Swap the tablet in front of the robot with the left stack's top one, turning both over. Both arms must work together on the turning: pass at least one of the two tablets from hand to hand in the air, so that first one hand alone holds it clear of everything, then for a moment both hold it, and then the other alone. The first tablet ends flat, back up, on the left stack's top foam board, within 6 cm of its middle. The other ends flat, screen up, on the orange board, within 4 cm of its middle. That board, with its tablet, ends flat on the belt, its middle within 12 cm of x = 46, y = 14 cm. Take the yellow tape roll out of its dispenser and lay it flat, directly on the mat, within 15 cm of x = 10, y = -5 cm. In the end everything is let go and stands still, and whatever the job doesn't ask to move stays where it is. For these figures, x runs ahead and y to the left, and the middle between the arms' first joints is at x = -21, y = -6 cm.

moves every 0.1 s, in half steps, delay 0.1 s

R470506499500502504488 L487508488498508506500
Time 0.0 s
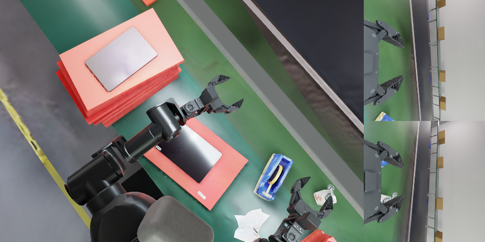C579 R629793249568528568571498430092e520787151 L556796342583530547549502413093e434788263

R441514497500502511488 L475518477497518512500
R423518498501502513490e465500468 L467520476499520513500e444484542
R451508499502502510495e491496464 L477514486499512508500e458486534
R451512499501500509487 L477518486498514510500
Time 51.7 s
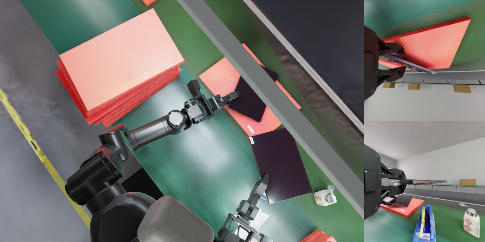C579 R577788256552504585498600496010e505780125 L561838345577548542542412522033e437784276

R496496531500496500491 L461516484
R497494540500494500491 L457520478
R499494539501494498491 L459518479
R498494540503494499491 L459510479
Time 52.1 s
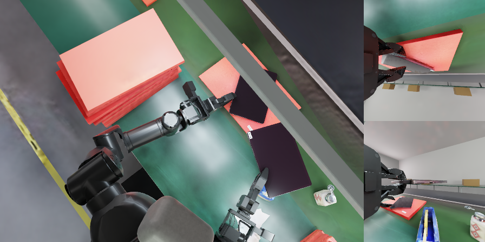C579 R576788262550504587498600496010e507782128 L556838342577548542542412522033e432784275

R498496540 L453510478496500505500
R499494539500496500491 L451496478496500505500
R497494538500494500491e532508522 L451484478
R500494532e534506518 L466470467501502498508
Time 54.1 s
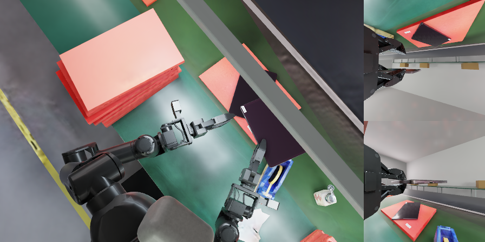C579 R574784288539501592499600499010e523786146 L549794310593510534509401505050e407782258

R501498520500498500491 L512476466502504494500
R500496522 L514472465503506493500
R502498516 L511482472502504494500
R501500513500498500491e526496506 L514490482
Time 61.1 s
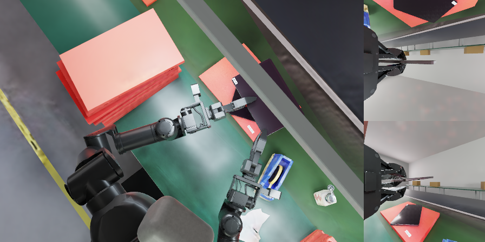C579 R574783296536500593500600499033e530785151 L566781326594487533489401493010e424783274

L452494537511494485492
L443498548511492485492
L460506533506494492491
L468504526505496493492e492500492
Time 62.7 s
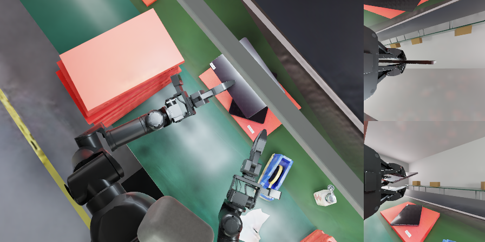C579 R574783296536500593500600500033e530785151 L547777341585463536475410465010e418782274

L500504500575466533492
L500504500579464535492e517510485
L501506503579464535492e521510487
L497504507580462533492
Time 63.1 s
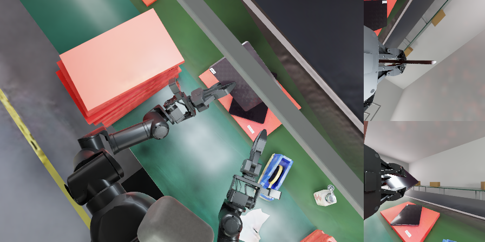C579 R574783296536500593500600500033e530785151 L547777340586463535512448416010e421783273

L495500511581462534492
L497502507579464535492
L496500509581464534492
L493498512582462532492e507500505
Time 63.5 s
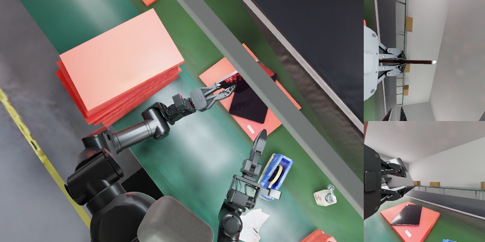C579 R574783296536500593500600500033e530785151 L548777339586464535539504408010e423784274

L491494516580462531492e500500500
L489492517580462531492
L488490514580462531492
L490490509580462531492
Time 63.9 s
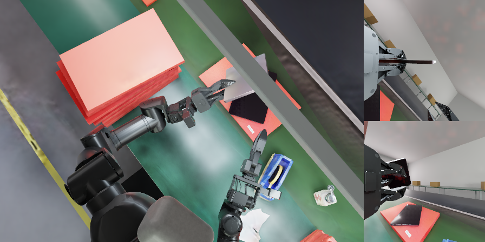C579 R574783296536500593500600500033e530785151 L548778340587465535550565443010e423783275

L491490505582464532492
L490488502568470524492
L492488503553476518492
L496494498527488509492
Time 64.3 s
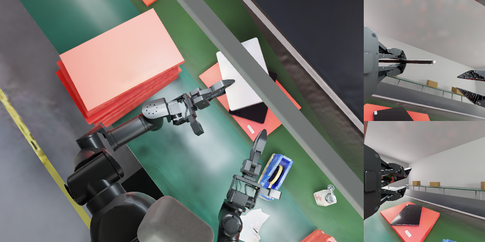C579 R574783296536500593500600500033e530785151 L547777341586465537538592498010e420783274

L495494496506498500492
L494496498
L496498500
L496498500
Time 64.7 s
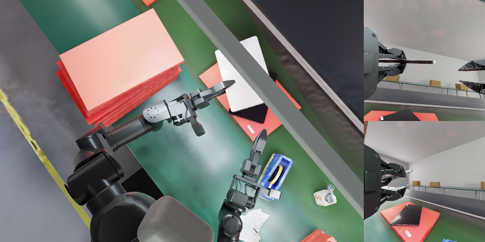C579 R574783296536500593500600500033e530785151 L547777340586465537536593506010e419783274

L496498500
L497498501
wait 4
R498496499e501500498
R493486501502498494500e498500499
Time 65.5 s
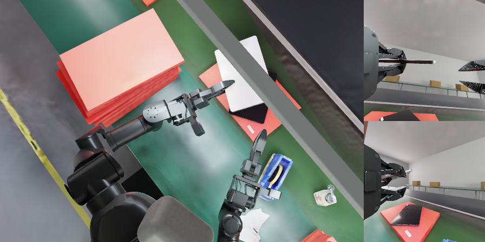C579 R574783296536501593500600499033e530785151 L547777340586464537536593506010e419783274

R486468503504494484500e496500498
R483452504507494479500e494502500
R481440503507494473500e491502501
R471436503507492466500e489502500
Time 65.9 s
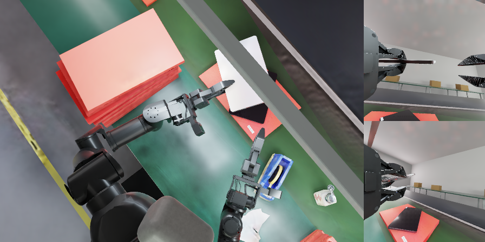C579 R570775297531493595515599502033e529785151 L547777340586464537536593506010e419783274

R468438500507490462500e487504499
R463444500504490458500e487504501
R464454498499492454500e485504500
R460466498496492453500e485504500
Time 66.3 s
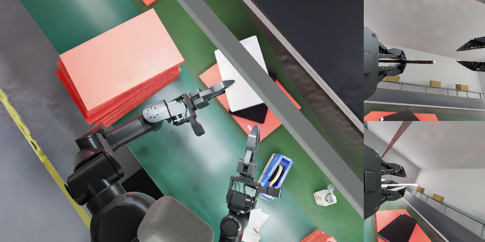C579 R563766297521484596541591506033e527786151 L547777340586464537536593506010e419783274

R465482496492492451500e483504499
R474502496488492450500e483504499
R489520491483496452500e481504499
R501540487478500454500e479504498
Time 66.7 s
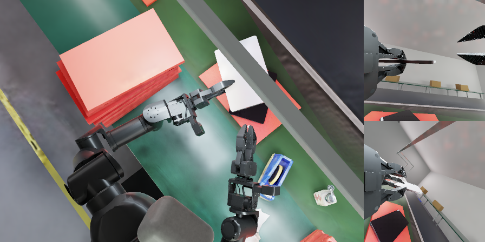C579 R555765297509487599571571503033e524787151 L547776341586464537536593506010e419783274

R516554483473502456500e479504498
R533568477469504459500e481502499
R550574467468508463500e481502499
R564582455464512468500e481502499
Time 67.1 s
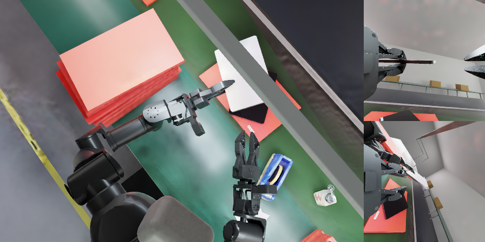C579 R559779293509507599589544489033e520787151 L547776341586464537536593506010e419783274

R573582444461514473500e481502499
R581576434463516478500e483502499
R583570426465518481500e484502498
R581566419466520484500e484502498
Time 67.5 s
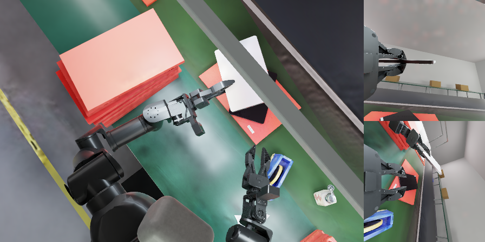C579 R574798281522532592593520471033e516788151 L547776341586464537536593506010e419783274

R575556418470518490500e486500498
R565546421474518494500e487500499
R558534427479518493500e488500497
R543526438483514495500e490500498
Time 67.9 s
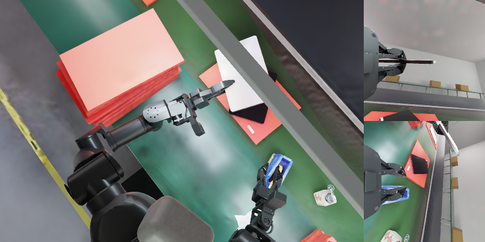C579 R591811262538550577589504454033e514788150 L547776341586464537536593506010e419783274

R530518454488510497500e494500500
R518508473494506500500e496500500
R508500490e499500502
R503494499
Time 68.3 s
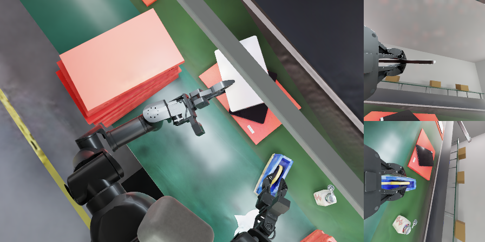C579 R594815256542555572586500450033e512788150 L547776341586464537536593506010e419783274

R501492503
R502494501
R502496501
R502496501
R502496501
R502496501
hold
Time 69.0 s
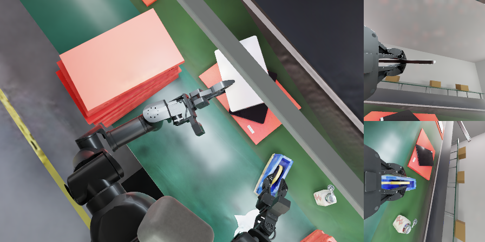C579 R595814256542555572586500450033e512788150 L547776341586464537536593506010e419783273

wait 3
R504510506 L469498507497492503492
R509522510 L441496512492484508492
R511532511 L425498514491480511492
R506522507e527496483 L453498504495488507492
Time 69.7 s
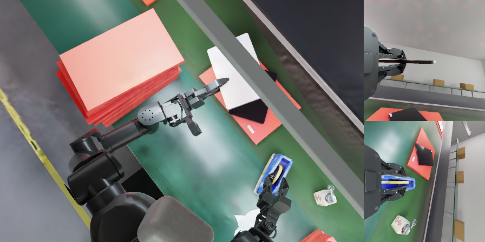C579 R597817257542554573586500449033e514788150 L538776343584470546531595506010e413782269

R502520505e530494474 L453496504495488507492
R503524503 L440496510494484510492
R500530504 L423494514494480510492
R499520502 L452496506495488507492
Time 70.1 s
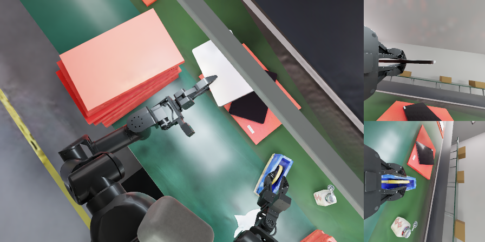C579 R597819258543554573586500449033e517787148 L529775345580476554526596505010e406780262

R499518502e520494482 L453498504495488507492
R500522504e524494479 L440496510494484510492
R501530503 L425496514493480512492
R497520501 L454496507497488507492
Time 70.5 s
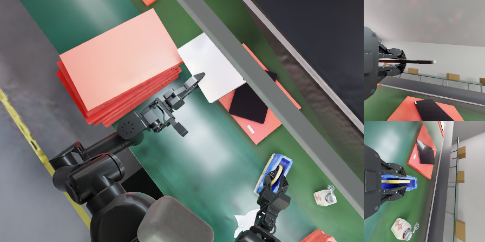C579 R598823259543554573586500449033e520787146 L515774348574484565519598502010e399778254

R498512499498502499467 L455496505497488507492
R498508499498502499467e517494485 L438496509494484510492e466476477
R495512502499500502476e523492481 L423494514493480512492e461472475
R496512498497498501488 L455496505496488509492
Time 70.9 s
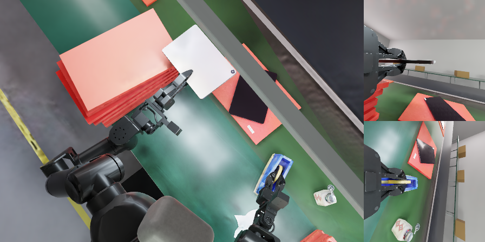C579 R598824260544554572586500448013e521786145 L506774350568491572514599500010e394775250

R497512497497500501488 L455496505497490507492
R497512497497500501488 L440500510494486508492
R497512497 L422500516494482510492
R497512497 L454498507497490507492e474476496
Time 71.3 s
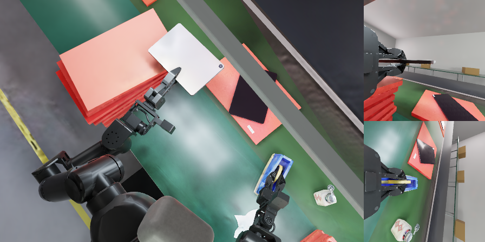C579 R598824260543554572586499449013e523786144 L495773352562497579508600497010e389771245

R497512497e514494486 L453498509497490507492e470472500
R497512497e517494485 L442502509494490508492
R497512497 L426504513494486510492
R497512497 L451502508497492507492
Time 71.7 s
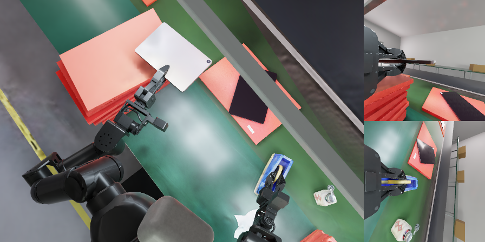C579 R598824260543554572586499449013e525785142 L482774354554505584503600493010e384766243

R497502497 L453502509498492506492
R497490497 L439504512495490507492
R497480497 L421508517494488508492e466456493
R500484500 L450504510497492507492e471464503
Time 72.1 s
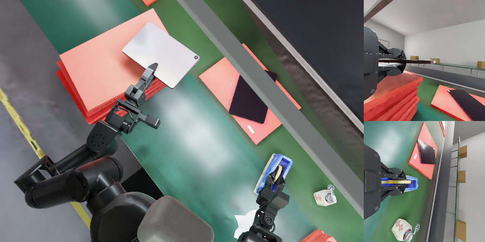C579 R597823259543555572586499449013e525785142 L473775356549509587501599489010e381762240

R502474501e514494493 L453502509499494508492
R498462499503500499490e514494493 L442502509497492507492
R498448504 L421506517495488511492
R497472501 L450502510497492507492
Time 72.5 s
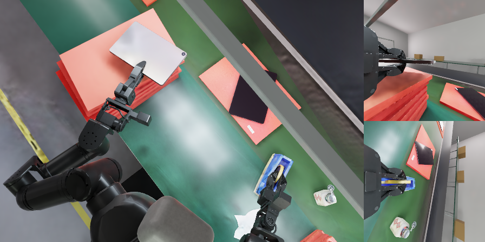C579 R597817259543554572586500449013e527784142 L461776359543514589497599486010e376756239

R496464505503500499490 L452504511497492507492
R490454504503500499490 L441510512495490507492e480466501
R490442509506500496490 L429512516494488508492e478462502
R491460507 L455506510499494508492
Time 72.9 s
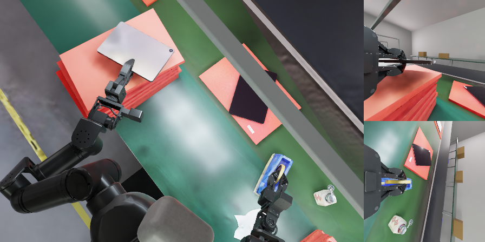C579 R596809260544553573586499449013e527784143 L451778361537518591495598482010e374751237

R486474503 L466510510499496508492
R483476504503500499490 L466514510498494506492
R482472508e500498494 L464514509498494506492
R484482502e503498493 L469512507498496506492e491484505
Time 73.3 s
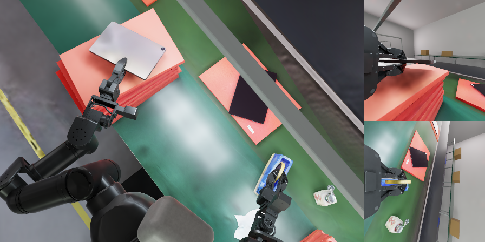C579 R593802261545550574586500449013e527785143 L443780363532521592492598480010e372748237

R486486503503500499490 L474510506498496506492e490484509
R490486504 L480506507
R487494501 L483504504498498504492
R488494502 L482504506
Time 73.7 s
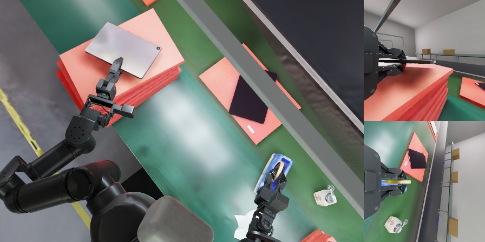C579 R591799261545549575586499448013e527785143 L440782364530524592491597478010e371747238

R488492502 L481506505500496504492
R488492502e506496492 L482506506
R493494501e506496490 L490502502
L496498500e496492505
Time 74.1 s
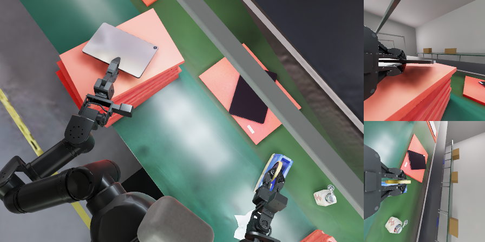C579 R590798261545549575586500448013e527785143 L437783365528524593490597477010e371746238

L497498501e495492507
hold
hold
hold
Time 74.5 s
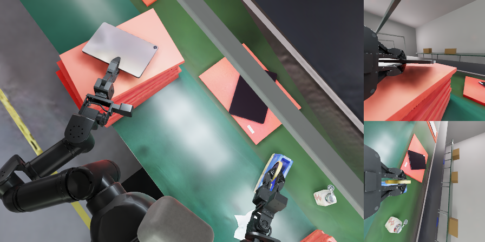C579 R590798261545549575586500449013e526785143 L437783365528524593490597478010e371746238

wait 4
R474516494507508509490 L499514502
R451532486511516520490 L499530502
R455540484508512518490 L502530501
R459536483508514518490 L504522502
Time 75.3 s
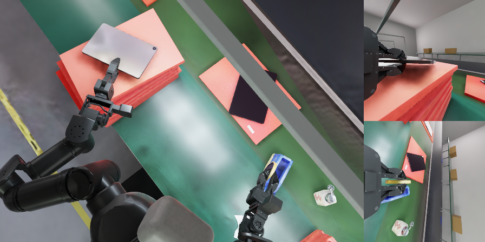C579 R584801261546548575582509444013e518786142 L436787365528524593489597478010e371746239

R450540479511520522490 L504516502
R456534486508514518490e458492472 L502514501
R457536484509512521490e471490466 L504508502498500499514
R457540482512516524490 L506502502498500499507
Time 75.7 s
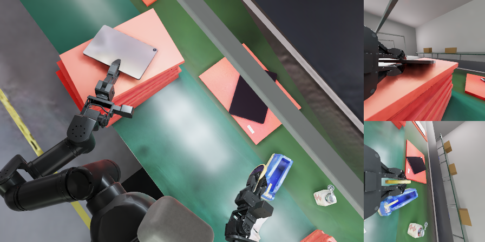C579 R576806258548548573573524436013e506786138 L436789366528524593489597478010e371747239

R449552483512516533490 L506502502496500500519
R453544487513514536490e457488482 L504504502491500501514
R469536487514514534490e481488479 L501506498482500501514
R472538489513512531490 L498512495472500504507
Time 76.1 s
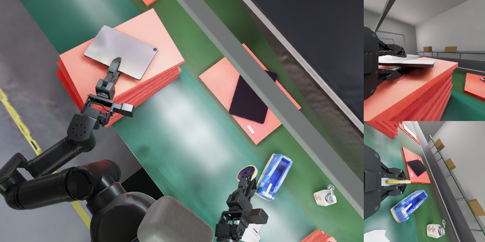C579 R568812256545550574558546433013e496784135 L437790366527529592489596473029e371747241

R474536489515512532490 L496512488474500505506
R474534489516512535490e483490484 L496510483477498503500
R475534487514512534490e497490477 L493512471484498502500
R472536490513510531490 L492508466494500500500
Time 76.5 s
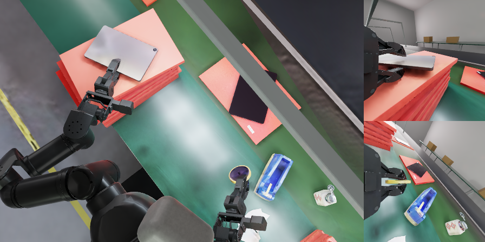C579 R563818254539551577537568436013e491781133 L436791363526544586487590458036e369743241

R469536491515510532490 L486514460
R474536489515512532490e487490484 L487514458
R477540488515514532490e494488478 L488502456
R468544489516514530490 L488492456e493456465
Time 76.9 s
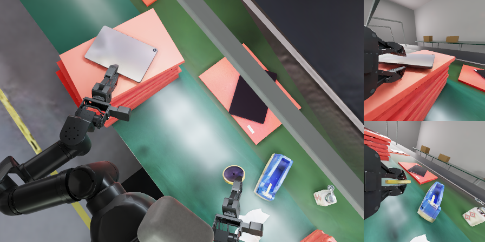C579 R558822254535550580518580443013e488780131 L434791357526544586487590457036e368739235

R466546488516516528490 L489472463505502498500e494448463
R469548485516518528490e479488487 L487464469508504497500
R472550484516520528490e492488484 L488458478516506493500
R466552488516518528490 L489450489525506491500
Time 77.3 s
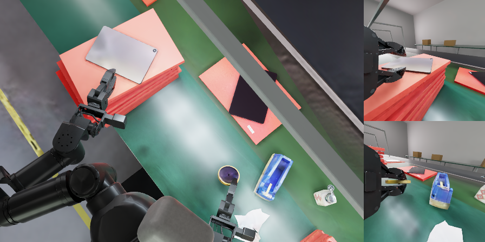C579 R554830252536545582494588454013e484778129 L434782351530537588488593465036e368731228

R473550493509510519490 L487482495513502495500e495468496
R489546495501502507490e523504492 L489508495e487466521
R499536497e541508484 L498516495
R497528503 L498514495
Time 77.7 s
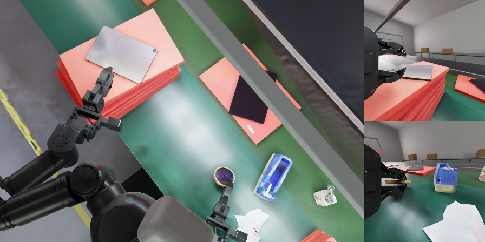C579 R551839250537544582482590459013e485777128 L433776350533526591491596475036e367725226

R495520507500498500514 L497512497
R500514504500500500505e532506491 L497512497e493482517
R499510502497500501516e536504487 L497510497e492478520
R491512501495498502512 L502506496
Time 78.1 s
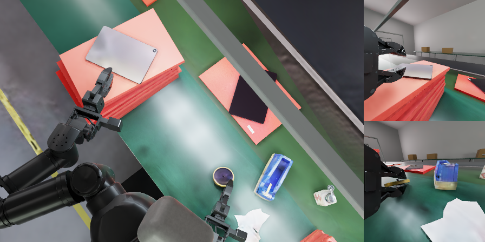C579 R551842250537545582482589459020e490779127 L432777350533528590491596474036e367724228

R490510494492498503515
R489508485490500504509e517494481
R485504472492500503505e517488470
R476504469495498502500 Le492482518
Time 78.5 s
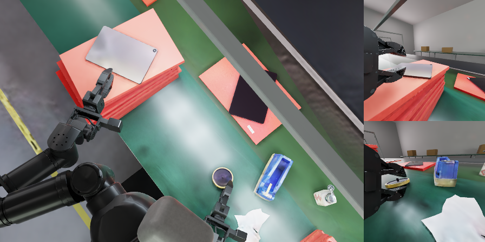C579 R550844248536550579480586454034e493778124 L432778350533528590491596473036e366722229

R478500463 Le492482520
R480494459
R485472463
R486458471
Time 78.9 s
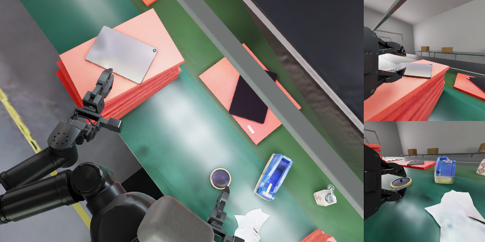C579 R546841241535552578480585452035e492773117 L432778350533528590491596473036e365720231

R492468484
R498474490
R500472496
R501470498 Le497488514
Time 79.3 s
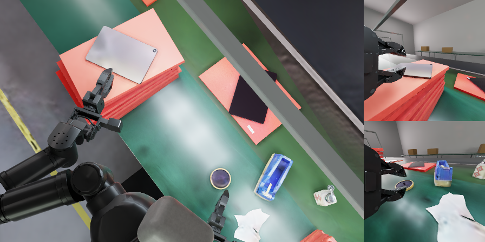C579 R545835239535552578479585452035e491770113 L432778350533528590491596473036e365720231

R499476497 Le497488514
R499482497
R499486497
R502488496
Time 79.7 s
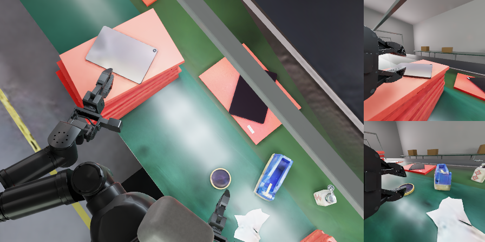C579 R545830239535552578479586453035e491769112 L432778350533528590491596473036e365719232

R502488496
R501488498
R499490497
R500496496
